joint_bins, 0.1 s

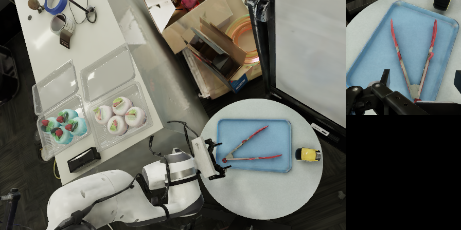R joints 41 53 -29 -126 -82 163 -11, 477 -17 -243, 29 -58 -76, -91 -42 -2, 88. Camera 465 -190 717, 16 39 -91, 9 -92 -38

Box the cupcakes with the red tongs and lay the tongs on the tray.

128 128 128 128 127 129 128 255
